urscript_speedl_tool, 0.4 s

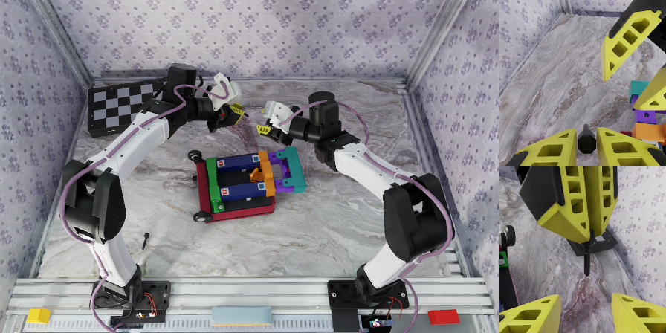R 35 732 571, -82 30 49, 33 -45 83, 34. L -29 716 588, 81 47 35, 34 10 -94, 11. Camera 953, 0 86 50, 100 0 0

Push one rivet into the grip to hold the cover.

speedl(in_tool([-0.056, 0.035, -0.079, -0.04, -0.35, 0.99]), a=5) # right
rq_move(132) # right
speedl(in_tool([0.000, 0.002, -0.001, 0.00, 0.00, 0.00]), a=5) # left
rq_move(255) # left
